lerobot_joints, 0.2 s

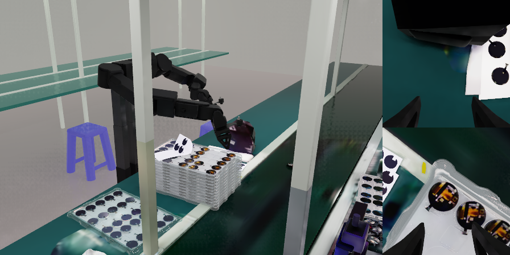R joints -79 15 84 -40 -79 13 66, 663 -116 218, 24 19 -95, 62 -78 0, 50. L joints 27 -60 -56 129 58 70 -55, 356 317 166, 51 8 -86, 18 -98 1, 56. Camera 1376 -1470 861, -52 78 -34, 83 56 0
{"right_j1.pos": -79.0, "right_j2.pos": 14.9, "right_j3.pos": 84.2, "right_j4.pos": -40.4, "right_j5.pos": -79.1, "right_j6.pos": 13.0, "right_j7.pos": 66.0, "right_grip.pos": 50, "left_j1.pos": 27.4, "left_j2.pos": -60.3, "left_j3.pos": -55.7, "left_j4.pos": 128.9, "left_j5.pos": 58.3, "left_j6.pos": 70.0, "left_j7.pos": -55.4, "left_grip.pos": 56}

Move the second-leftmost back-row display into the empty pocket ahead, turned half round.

{"right_j1.pos": -78.7, "right_j2.pos": 14.0, "right_j3.pos": 82.6, "right_j4.pos": -33.9, "right_j5.pos": -78.1, "right_j6.pos": 17.1, "right_j7.pos": 65.5, "right_grip.pos": 49, "left_j1.pos": 27.4, "left_j2.pos": -60.3, "left_j3.pos": -55.7, "left_j4.pos": 128.9, "left_j5.pos": 58.3, "left_j6.pos": 70.0, "left_j7.pos": -55.4, "left_grip.pos": 57}
